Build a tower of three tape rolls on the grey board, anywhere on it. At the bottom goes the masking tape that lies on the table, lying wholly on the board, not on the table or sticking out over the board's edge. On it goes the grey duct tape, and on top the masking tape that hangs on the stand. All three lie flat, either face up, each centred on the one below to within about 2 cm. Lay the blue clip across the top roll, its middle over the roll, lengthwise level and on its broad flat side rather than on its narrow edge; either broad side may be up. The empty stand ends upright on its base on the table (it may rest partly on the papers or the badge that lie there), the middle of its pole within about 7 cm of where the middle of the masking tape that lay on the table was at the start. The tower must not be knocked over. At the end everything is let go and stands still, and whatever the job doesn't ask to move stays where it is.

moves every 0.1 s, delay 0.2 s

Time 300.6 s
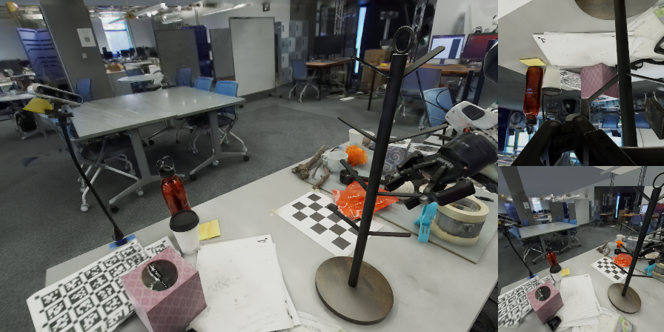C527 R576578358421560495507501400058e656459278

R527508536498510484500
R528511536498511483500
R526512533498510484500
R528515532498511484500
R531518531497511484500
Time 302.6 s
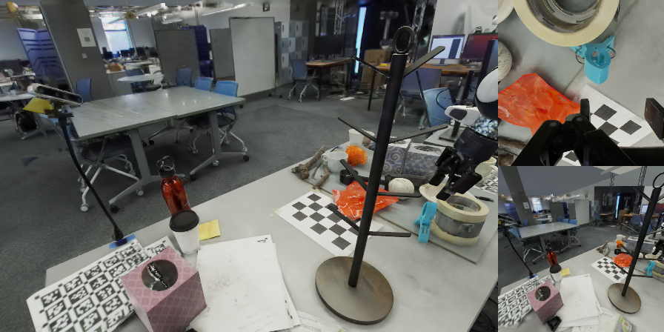C527 R620596385477596515468507406058e653463285

R510507503500504495500
R509507503500504495500
R509506503501504496500
R507505503501503496500
R505504502501503497500
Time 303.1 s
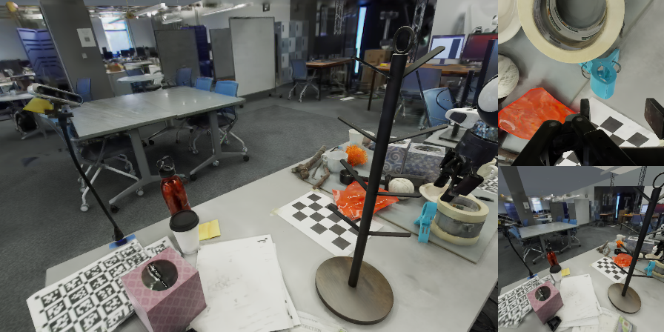C527 R623598386482597516466509407058e652464286

R503503501500502498500
R502503501
R502502501
R502502501
R502502501
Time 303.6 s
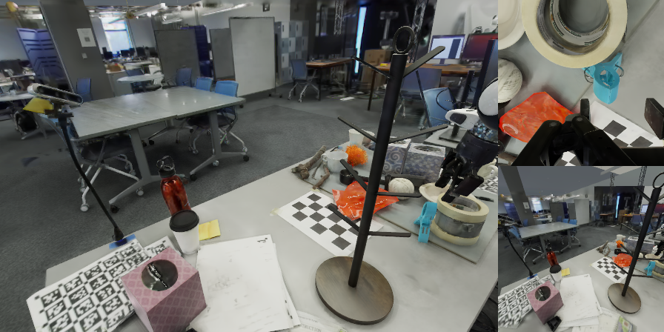C527 R624599386483597516465509407058e652464286

R502502501
R501501501
hold
hold
hold
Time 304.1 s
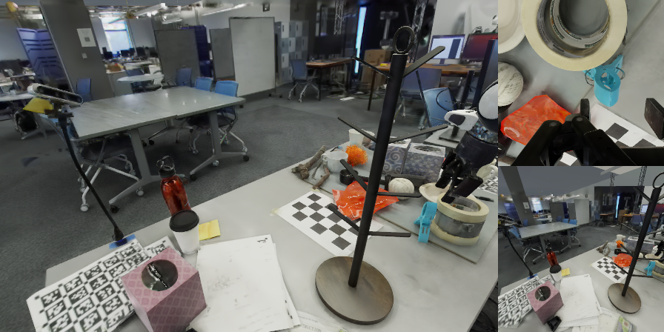C527 R624599386484597516464510407058e652464286

hold
R504494497500495501500
R508489494500490502500
R509489494499482503500
R508488494498477504500
R501495499497476505500
R493501506497477506500
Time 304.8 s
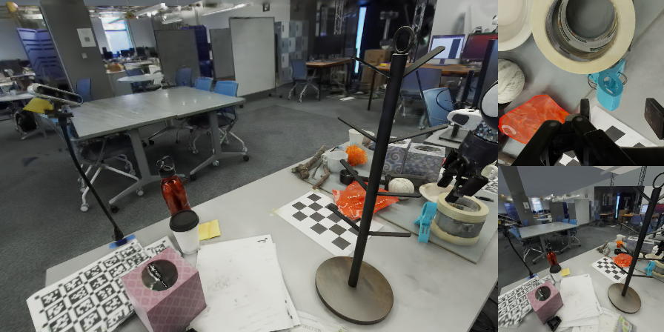C527 R628599386483597515475510404058e654465287

R486513508498483506500
R483526508498489505500
R481537507498494504500
R481543507498496504500
R484536509500497503500
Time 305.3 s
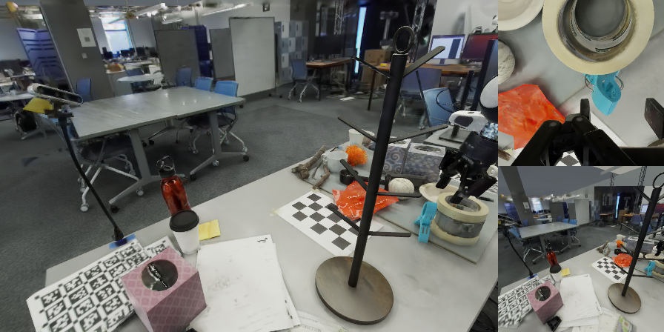C527 R627603387478597509492507401058e656467291

R487528509500498503500
R490518509501498503500
R491510508501498503500
R492505507501498503500
R492502506501498503500
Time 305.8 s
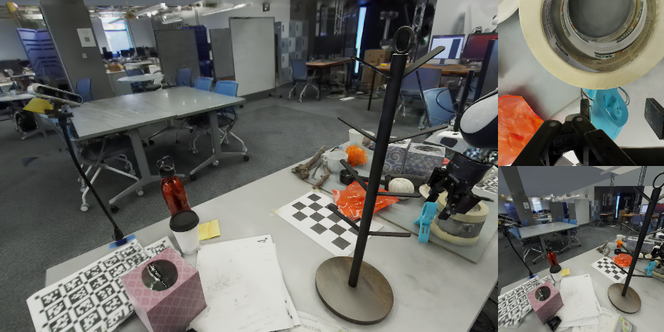C527 R624614388478597508493506400058e654473298

R493501506501498503500
R493500505501499503500
R494500505501499503500
R494500504500499503500
R494500504500498503460
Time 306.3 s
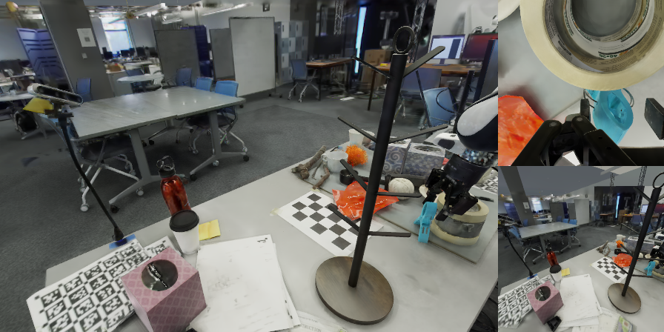C527 R623615388478597508493507400058e654474299

R495500503500498503460
R497500502500499502460
R499500500500499501460
R500500499499500500462
R500500499499500500463
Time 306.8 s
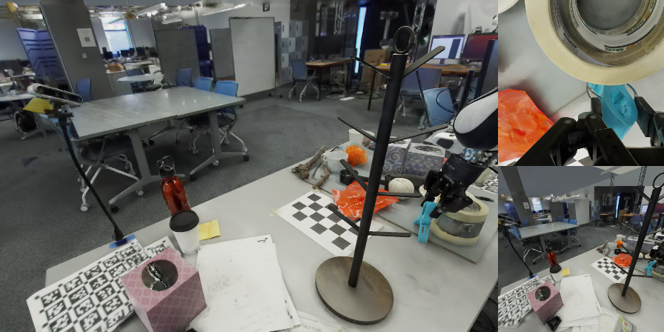C527 R622615389476597509494507400037e654474299

R500500499499500500463
hold
hold
hold
hold
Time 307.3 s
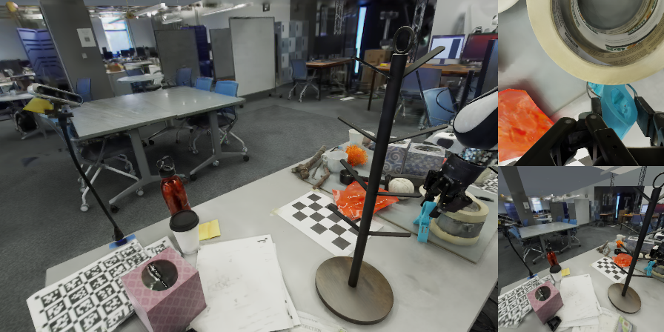C527 R622615389475597508494507400037e654474299

R500491499
R501483499
R501464499
R502446499
R501428503503499495490
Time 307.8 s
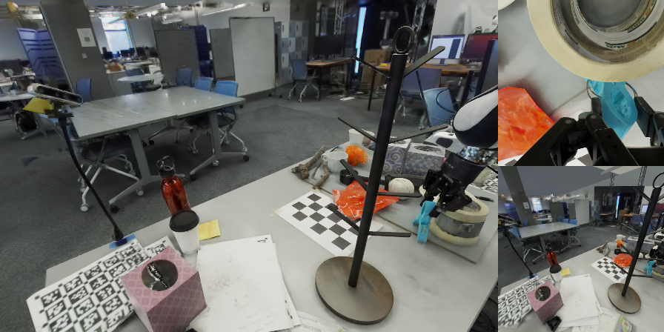C527 R621612390474596507495506400037e654472296

R501417507504497491490
R497419513507495485490
R492427519509493481490
R491441521511492479490
R491452523511491478490
